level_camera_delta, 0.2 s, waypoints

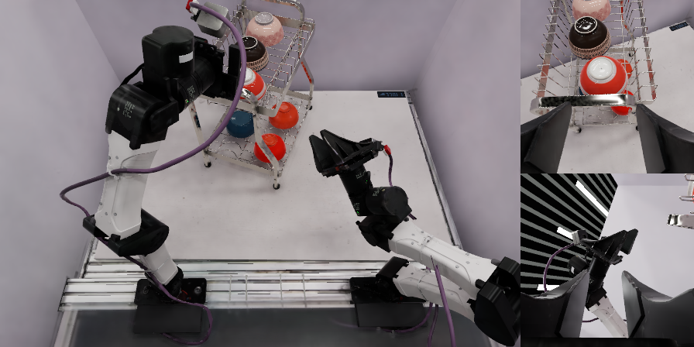R 115 549 416, -41 -51 76, -44 84 32, 35. L -90 455 521, 36 29 89, 92 5 -39, 70. Camera 969, -2 86 51, 100 3 0

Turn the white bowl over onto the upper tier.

R500500500500500500501 L502508502497499501501
